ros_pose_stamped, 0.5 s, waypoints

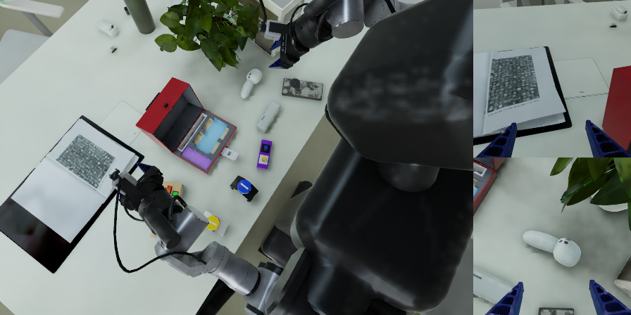R 360 -313 225, 53 16 -83, 49 -86 14, 60. L 500 235 208, 91 -15 -38, -15 -99 3, 63. Camera 154 190 918, 15 -22 -96, -83 -56 0
right_pose: {position: {x: 0.3595, y: -0.3126, z: 0.2253}, orientation: {x: -0.919, y: -0.264, z: -0.292, w: 0.005}}
right_gripper: {position: 0.0600}
left_pose: {position: {x: 0.5002, y: 0.2348, z: 0.2081}, orientation: {x: 0.830, y: -0.054, z: 0.553, w: 0.053}}
left_gripper: {position: 0.0633}

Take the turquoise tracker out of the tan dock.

right_pose: {position: {x: 0.3932, y: -0.3057, z: 0.1244}, orientation: {x: -0.744, y: -0.637, z: -0.187, w: -0.080}}
right_gripper: {position: 0.0544}
left_pose: {position: {x: 0.3794, y: 0.2764, z: 0.1312}, orientation: {x: 0.915, y: -0.103, z: 0.388, w: 0.043}}
left_gripper: {position: 0.0601}
